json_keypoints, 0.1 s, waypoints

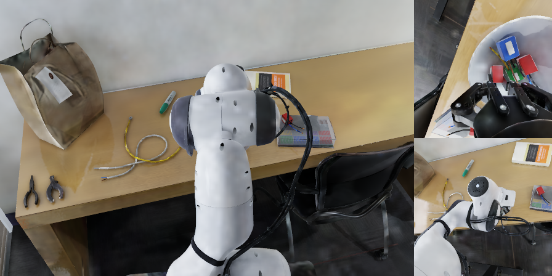R 629 -139 44, 10 -14 -98, 81 58 0, 29. Camera -342 69 1101, 68 -6 -73, -10 -100 -1
{"arm": {"points": [617.5, -122.1, 161.8, 609.5, -153.4, 43.7, 648.9, -125.0, 43.5]}}

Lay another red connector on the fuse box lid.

{"arm": {"points": [617.7, -122.1, 161.7, 621.0, -145.1, 43.6, 637.4, -133.3, 43.5]}}
